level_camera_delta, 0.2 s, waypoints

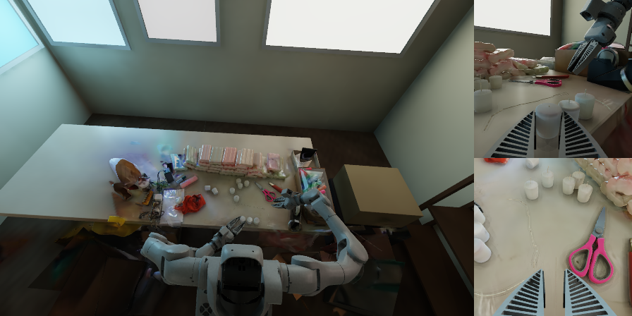R 298 1256 614, -53 80 26, 44 0 90, 28. L 72 1294 505, 71 14 69, 70 0 -72, 35. Camera 1327, 2 78 63, 100 -3 0

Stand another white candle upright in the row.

R499500500500502501502 L500503498499500500495
